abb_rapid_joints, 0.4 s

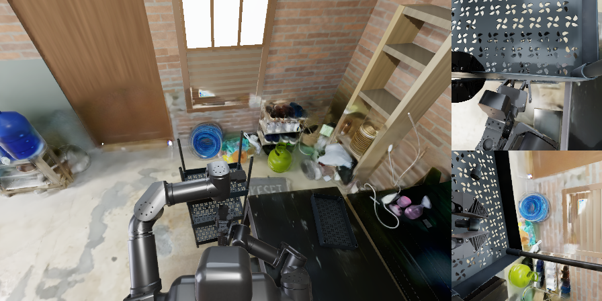R joints -35 -23 61 -110 -67 22 -76, 518 -21 809, 88 -4 -47, -5 -100 1, 20. L joints -121 11 -96 -92 43 89 -69, 459 14 1021, 7 1 -100, -98 -17 -7, 4. Camera -91 13 1943, 69 -4 -73, -3 -100 2
T_ROB_R: MoveAbsJ [-35.0,-23.2,61.1,-110.3,-67.0,21.6,-76.3], vmax, fine, tool0;
T_ROB_R: g_MoveTo 19.6;
T_ROB_L: MoveAbsJ [-121.4,10.8,-96.0,-91.8,42.7,88.5,-68.7], vmax, fine, tool0;
T_ROB_L: g_MoveTo 3.5;

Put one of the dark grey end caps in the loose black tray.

T_ROB_R: MoveAbsJ [-33.4,-23.0,60.4,-111.4,-64.9,22.4,-76.2], vmax, fine, tool0;
T_ROB_R: g_MoveTo 0.0;
T_ROB_L: g_MoveTo 0.0;
